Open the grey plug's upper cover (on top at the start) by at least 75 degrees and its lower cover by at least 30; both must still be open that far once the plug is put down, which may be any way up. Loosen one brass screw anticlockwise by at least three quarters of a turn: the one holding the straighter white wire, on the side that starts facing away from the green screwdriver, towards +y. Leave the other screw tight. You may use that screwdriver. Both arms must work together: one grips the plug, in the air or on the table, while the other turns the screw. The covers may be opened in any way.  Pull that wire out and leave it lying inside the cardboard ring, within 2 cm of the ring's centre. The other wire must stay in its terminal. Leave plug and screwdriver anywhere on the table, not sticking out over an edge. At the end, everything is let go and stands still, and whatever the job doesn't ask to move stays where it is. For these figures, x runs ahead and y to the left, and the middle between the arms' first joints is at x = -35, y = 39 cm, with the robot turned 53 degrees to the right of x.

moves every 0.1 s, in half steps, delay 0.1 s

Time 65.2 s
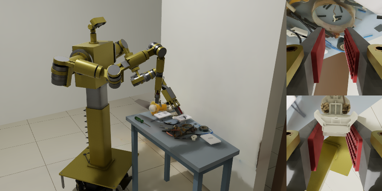C520 R524661658496596526487526404023e461599612 L568695685550575457549516586020e504657791

hold
R502506496e500504500
R505522488493502498490e500516500
R509542476486504496490e500532497
R512560468483506493490e499546496
R515572460479508492490e495560494
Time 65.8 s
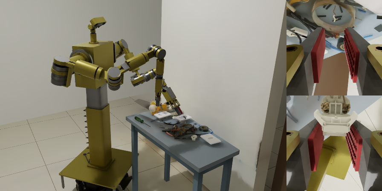C520 R526666655499598520486520403023e461604612 L568695685550575457549516586020e504657791

R516580457478508490490e492570497
R517582461477506486490e487580498
R518580463477508483490e482586497
R516574470480508480490e477590499
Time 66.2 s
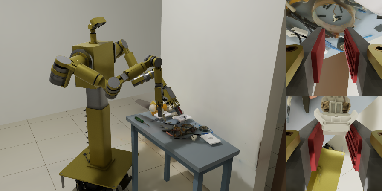C520 R530683645509600502481504402023e458619611 L568695685550575457549516586020e504657791

R513568478483508478490e470592500
R511558488485508476490e466590503
R507546496489508475490e463586506
R503534503493508474490e459580504
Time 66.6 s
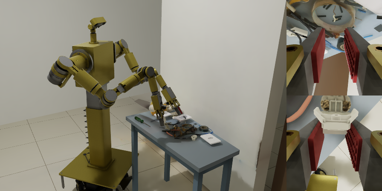C520 R534695641527596488474495404023e452637611 L568696685550575457549516586020e504657791

R498526507496508474490e457574506
R495518512499506477490e458564507
R492510512500506482490e464550508
R492504509502506485490e470540508
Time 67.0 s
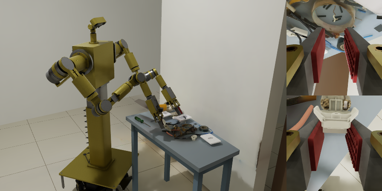C520 R534699642543589483467498405023e444652612 L568696685550575457549516586020e504657791

R494502508502504487490e476530506
R494502505500504494490e487518503
R497502503e497506503
hold
